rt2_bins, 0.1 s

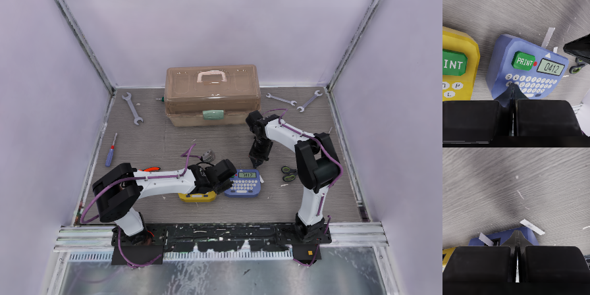R 279 -149 41, 1 0 -100, -40 -92 -1, 0. L 186 -32 59, 48 -30 -82, 32 -81 48, 0. Camera -171 -9 972, 50 1 -87, -1 -100 -1

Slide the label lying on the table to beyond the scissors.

0 128 128 128 128 128 128 255 128 128 128 128 128 128 255
